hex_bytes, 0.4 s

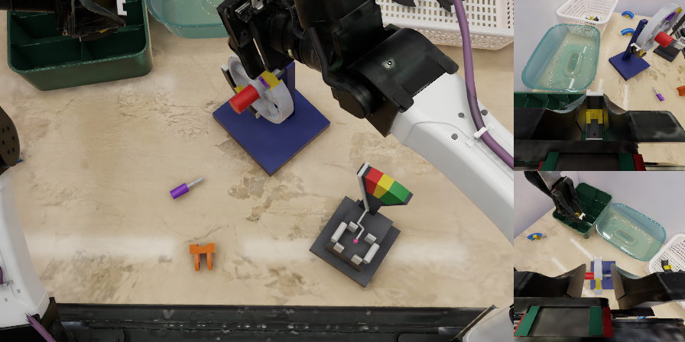R -14 564 388, -59 47 66, 74 -1 67, 54. L -225 693 511, 94 29 16, 17 -2 -99, 30. Camera 848, -1 94 33, 100 1 0

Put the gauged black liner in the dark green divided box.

8008008008008008005EB7A37F98147ED8077F3D1B
